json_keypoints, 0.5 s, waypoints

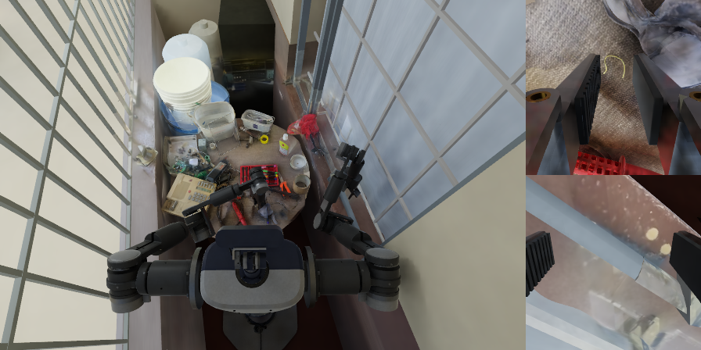R 462 -428 115, 2 -3 -100, 68 74 -1, 74. L 438 -1 33, 0 0 -100, -75 -66 0, 23. Camera -151 -33 1369, 50 0 -87, -1 -100 -1
{"right": {"points": [460.2, -424.1, 235.4, 430.4, -462.5, 116.0, 493.9, -393.1, 114.9]}, "left": {"points": [438.7, -0.5, 153.1, 422.4, -15.0, 33.2, 454.5, 13.2, 33.0]}}

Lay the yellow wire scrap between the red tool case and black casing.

{"right": {"points": [460.2, -424.2, 235.4, 430.3, -462.6, 116.0, 493.8, -393.1, 114.9]}, "left": {"points": [439.2, 2.3, 132.9, 421.9, -12.1, 12.9, 455.5, 17.5, 12.9]}}
